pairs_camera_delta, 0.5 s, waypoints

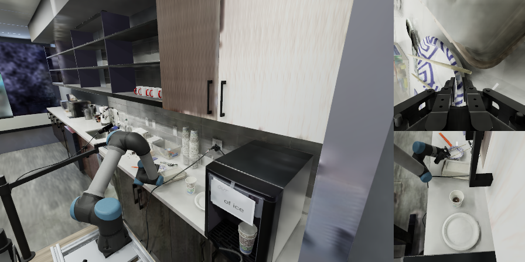R -378 379 1687, 15 44 88, -22 89 -41, 12. Camera 890, 0 -96 -29

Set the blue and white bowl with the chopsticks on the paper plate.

position x=+0 y=-1 z=-2 rotation rx=+5.6 ry=+1.0 rz=-1.6 grip=-1
